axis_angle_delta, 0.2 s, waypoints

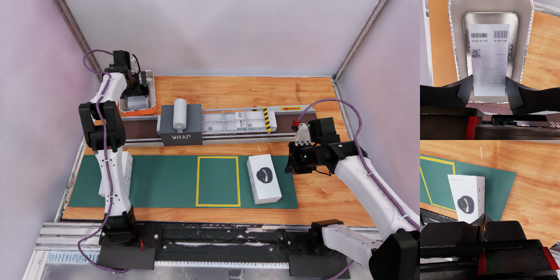R 218 -217 109, 34 33 -88, 23 -94 -26, 2. L 575 391 54, 54 12 -83, 21 -98 -1, 79. Camera -111 20 855, 50 4 -86, 5 -100 -2

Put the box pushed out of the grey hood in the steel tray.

right rotation: 0.15 -0.12 -0.98 0.1; gripper: 0.3
left position: 0.0 -0.2 -0.9; rotation: -0.10 0.73 -0.67 0.7; gripper: 8.6
